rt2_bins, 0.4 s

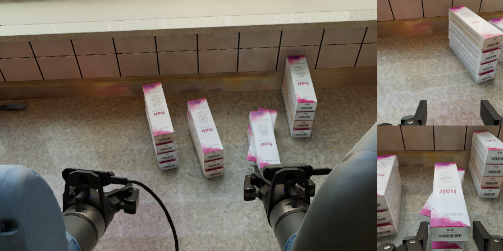R 562 -157 80, 89 3 -45, 3 -100 0, 56. L 526 173 104, 82 -13 -56, -16 -99 0, 65. Camera 5 -3 897, 65 2 -76, -2 -100 -4

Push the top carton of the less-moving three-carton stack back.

0 131 128 128 128 128 128 145 128 128 128 128 128 128 64
